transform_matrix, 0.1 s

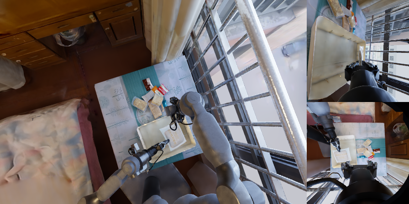R 382 -456 295, 4 13 -99, 94 -34 0, 88. L 257 -343 132, -13 -83 -55, -8 -54 84, 13. Camera 413 -333 1361, 7 -6 -100, -62 -79 1
right matrix: 0.340 0.939 0.043 0.382 0.930 -0.343 0.131 -0.456 0.137 -0.005 -0.991 0.295; gripper: 0.088
left matrix: 0.989 -0.078 -0.129 0.257 -0.151 -0.541 -0.827 -0.343 -0.005 0.837 -0.547 0.132; gripper: 0.013

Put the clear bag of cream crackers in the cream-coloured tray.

right matrix: 0.339 0.940 0.043 0.383 0.931 -0.341 0.129 -0.456 0.136 -0.004 -0.991 0.295
left matrix: 0.981 -0.099 -0.166 0.247 -0.193 -0.544 -0.817 -0.352 -0.009 0.833 -0.553 0.109; gripper: 0.009
